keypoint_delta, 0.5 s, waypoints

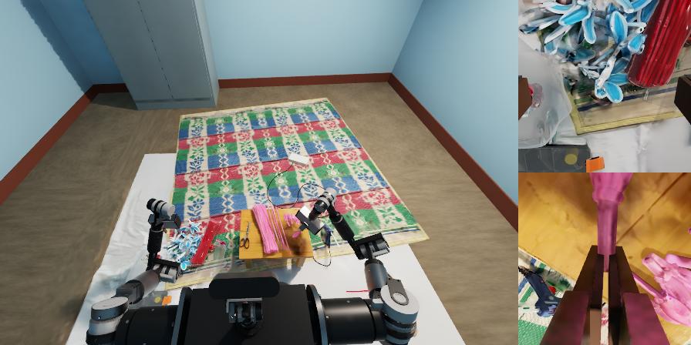R 220 1133 556, -11 98 14, -67 -18 72, 2. L -528 1151 554, 0 100 1, 100 0 -1, 74. Camera 1432, -2 76 65, 100 3 0

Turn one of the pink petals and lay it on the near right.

R504507503529501485524508451
